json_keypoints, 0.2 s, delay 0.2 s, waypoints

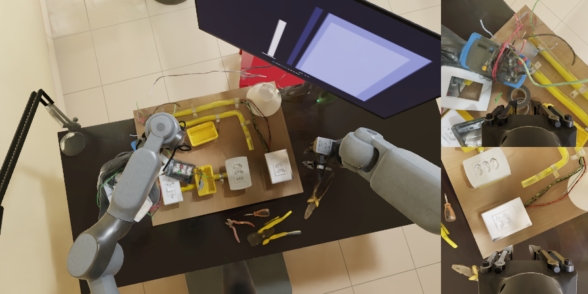R 428 -332 161, 6 13 -99, 91 -42 0, 33. L 614 88 77, 9 5 -99, 68 -73 3, 27. Camera 414 -28 1111, 13 -4 -99, -25 -97 0
{"right": {"points": [421.1, -347.6, 279.5, 403.9, -321.1, 160.8, 451.7, -343.0, 160.6]}, "left": {"points": [602.8, 82.2, 196.4, 629.9, 70.7, 77.7, 597.8, 105.2, 76.3]}}

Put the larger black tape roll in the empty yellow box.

{"right": {"points": [421.0, -346.8, 279.7, 403.9, -320.2, 161.0, 452.1, -342.3, 160.9]}, "left": {"points": [616.6, 76.2, 153.5, 641.4, 69.3, 34.1, 607.6, 101.0, 34.2]}}
